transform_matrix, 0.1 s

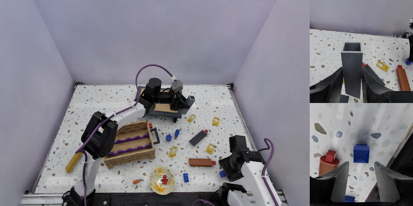R 117 -335 53, 11 -27 -96, -95 -30 -3, 46. L 399 -159 229, 4 -100 -9, -100 -5 6, 28. Camera -110 21 871, 62 -2 -78, -2 -100 2
right matrix: 0.280 -0.953 0.113 0.117 -0.914 -0.301 -0.272 -0.335 0.293 -0.027 -0.956 0.053; gripper: 0.046
left matrix: 0.064 -0.997 0.041 0.399 -0.083 -0.046 -0.996 -0.159 0.995 0.060 -0.086 0.229; gripper: 0.028

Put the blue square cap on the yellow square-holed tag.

right matrix: 0.238 -0.963 0.127 0.122 -0.918 -0.265 -0.293 -0.341 0.316 -0.047 -0.948 0.044
left matrix: 0.063 -0.997 0.042 0.399 -0.082 -0.047 -0.996 -0.159 0.995 0.059 -0.085 0.229; gripper: 0.000
